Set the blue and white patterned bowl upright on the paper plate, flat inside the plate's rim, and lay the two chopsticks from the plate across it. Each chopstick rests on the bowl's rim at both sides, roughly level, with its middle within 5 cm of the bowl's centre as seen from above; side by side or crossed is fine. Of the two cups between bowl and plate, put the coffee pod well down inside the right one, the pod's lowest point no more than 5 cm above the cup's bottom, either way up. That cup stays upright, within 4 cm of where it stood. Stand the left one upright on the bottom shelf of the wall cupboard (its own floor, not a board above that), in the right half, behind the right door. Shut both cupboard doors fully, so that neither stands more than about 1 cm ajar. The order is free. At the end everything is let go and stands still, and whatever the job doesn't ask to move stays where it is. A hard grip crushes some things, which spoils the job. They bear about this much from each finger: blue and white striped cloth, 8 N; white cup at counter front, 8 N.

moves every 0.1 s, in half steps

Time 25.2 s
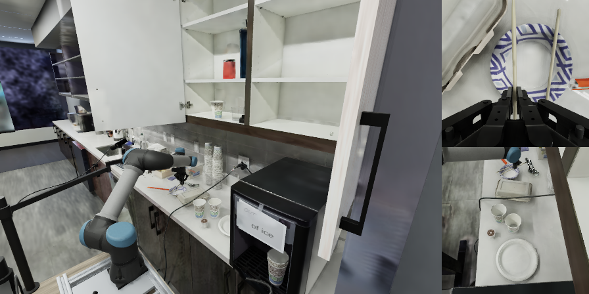C517 R418702642500600500403500525005

R498504500
R498506500
R498506498
R500506498
R500504500
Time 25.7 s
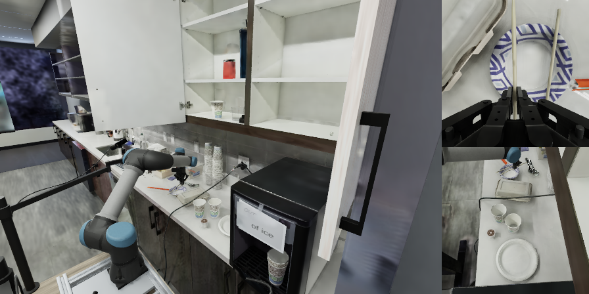C517 R417702642500600500403500525005

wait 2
R500512498
R500524498
R500534498
R500536498
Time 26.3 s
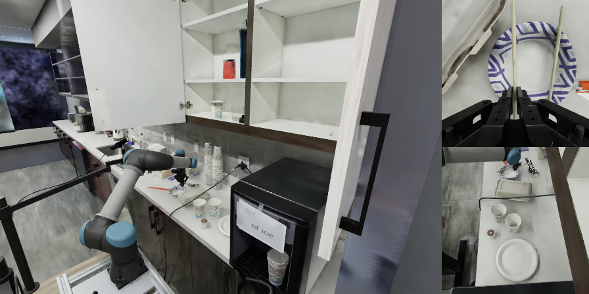C517 R417706642500600500403500525005

R500534498
R500528498
R500520498
R500514498
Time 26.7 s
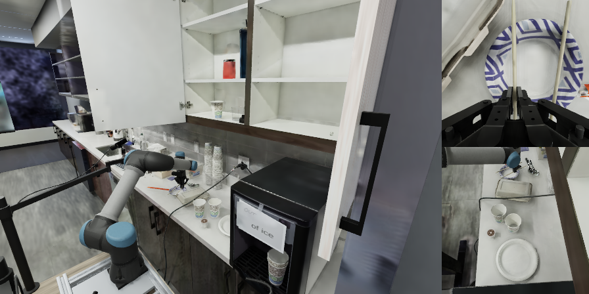C517 R417710642500600500403500525005

R500510500
R500508500
R500506498500500500514
R500502498500500500511
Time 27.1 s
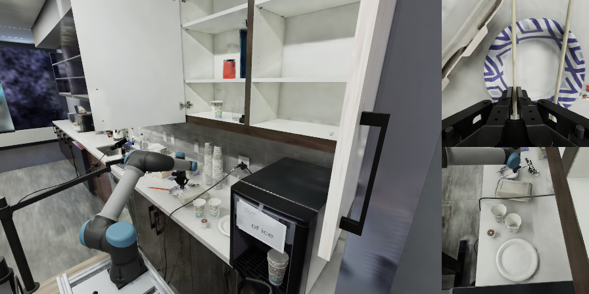C517 R417712642500600500403500525010

R500490498500500500511
R500474500
R500464502
R500466502
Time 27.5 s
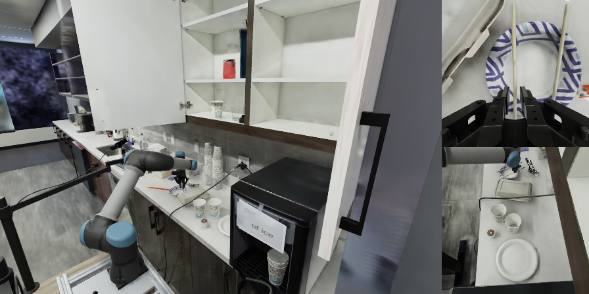C517 R417709642500600500403500525016

R501464504500500500540
R500462502500500500540
R500458502502500500540
R500462502502500500534
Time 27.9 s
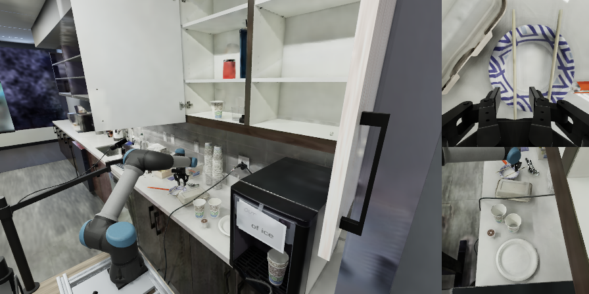C517 R417704642500600499403500525045

R500474502502500500523
R500486502500500500511
R500492502
R500490502
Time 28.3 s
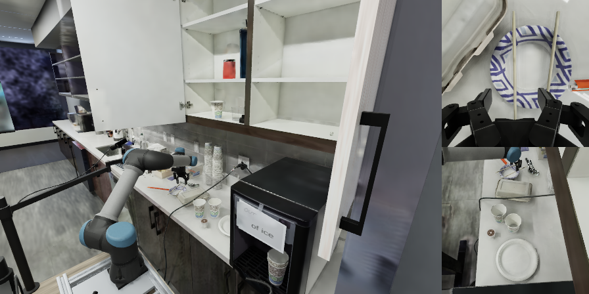C517 R417702642500600499403500525062

R500494502
R500494502
R500496500
hold
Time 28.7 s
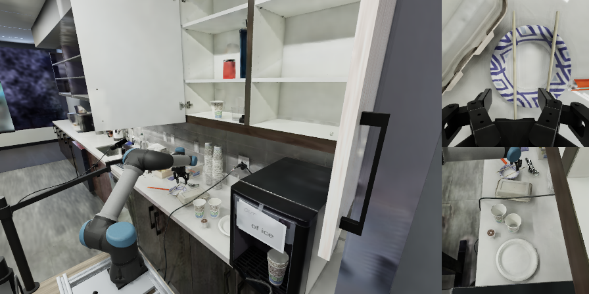C517 R417701642500600499403500525062

hold
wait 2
R515492493
R555480470
R610462431502500498500
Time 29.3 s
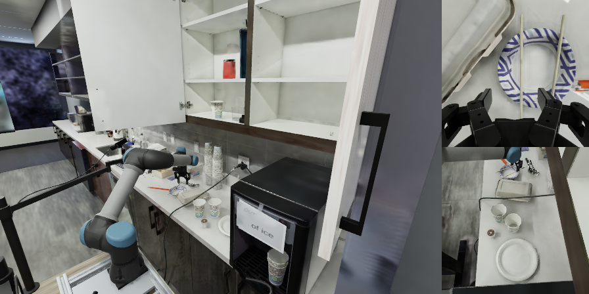C517 R423699639500600499403500525062

R660446388503500497500
R688436347503498495500
R694434311503498495500
R682438283501498494500
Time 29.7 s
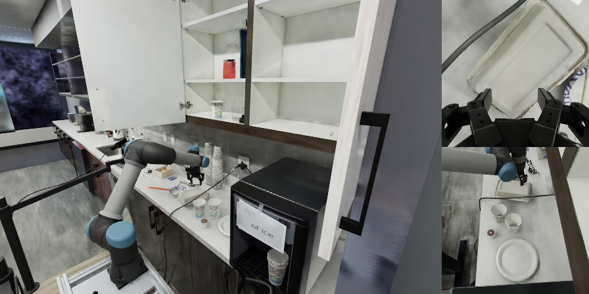C517 R455688610503600501403503523062

R658446265501498494500
R627456264499498494500
R593468277499498494500
R563480306
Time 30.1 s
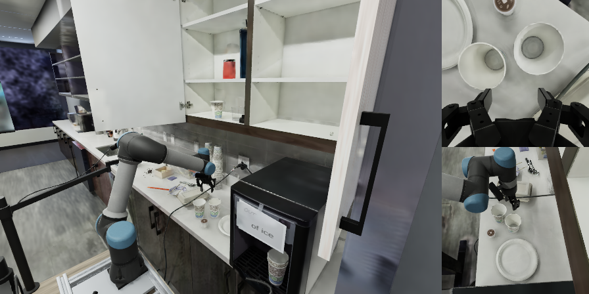C517 R477680569506600501403506522062

R537490349499498496500
R520496404
R509500457
R503502487
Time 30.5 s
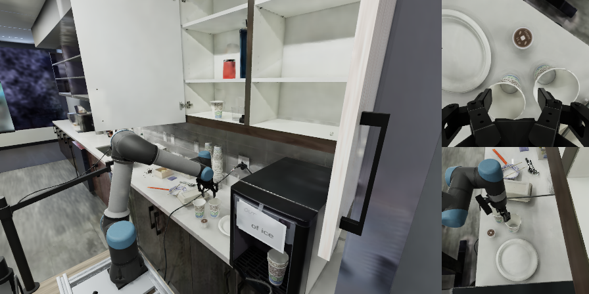C517 R480679553508600501403507521062

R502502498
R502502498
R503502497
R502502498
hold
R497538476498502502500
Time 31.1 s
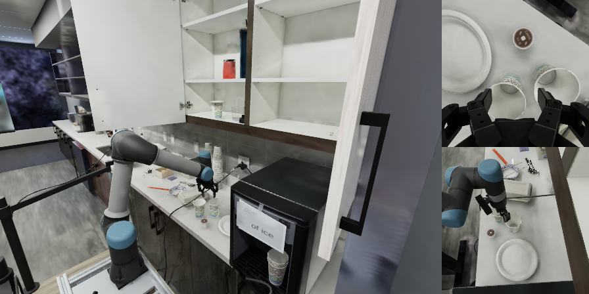C517 R480680552508600501403507521062

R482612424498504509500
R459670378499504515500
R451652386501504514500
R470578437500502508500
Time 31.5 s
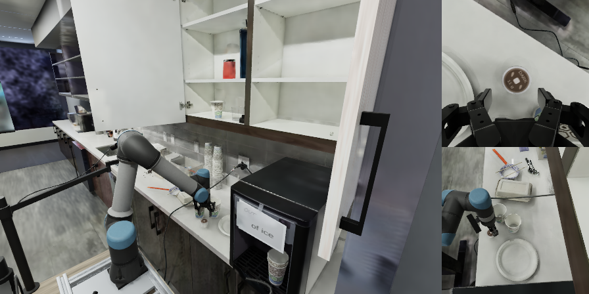C517 R474704534501600500403501524062

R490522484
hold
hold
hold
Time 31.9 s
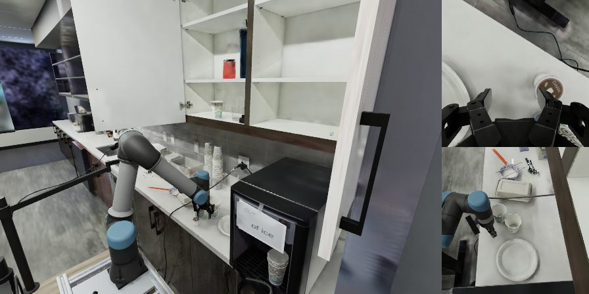C517 R473705533500600500403500524062

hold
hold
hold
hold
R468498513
